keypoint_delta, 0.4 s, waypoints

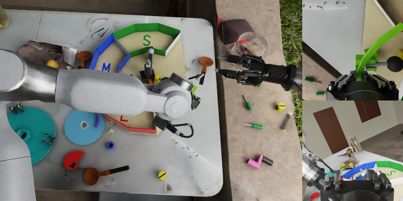R 195 635 362, -94 16 30, 33 37 87, 60. L 133 803 336, 30 87 40, -80 0 59, 12. Camera 896, 0 93 37, 100 0 0

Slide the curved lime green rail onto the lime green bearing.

R500500500501502504498498496 L494499505509501493490501507
